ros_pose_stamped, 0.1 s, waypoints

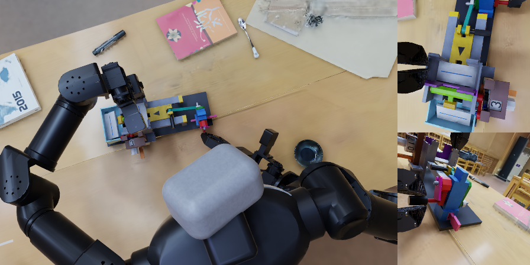R 284 -71 50, 78 47 -41, -8 -58 -81, 15. L 455 90 134, 5 -8 -100, 0 100 -8, 3. Camera 96 24 1403, 15 -6 -99, -35 -94 0
right_pose: {position: {x: 0.2841, y: -0.0708, z: 0.0499}, orientation: {x: -0.808, y: 0.230, z: -0.370, w: 0.397}}
right_gripper: {position: 0.0151}
left_pose: {position: {x: 0.4550, y: 0.0904, z: 0.1337}, orientation: {x: 0.000, y: 0.999, z: -0.040, w: 0.023}}
left_gripper: {position: 0.0031}

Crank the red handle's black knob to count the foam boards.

right_pose: {position: {x: 0.2845, y: -0.0785, z: 0.0504}, orientation: {x: -0.808, y: 0.230, z: -0.373, w: 0.395}}
right_gripper: {position: 0.0000}
left_pose: {position: {x: 0.4502, y: 0.0933, z: 0.1250}, orientation: {x: -0.001, y: 0.999, z: -0.037, w: 0.022}}
left_gripper: {position: 0.0024}
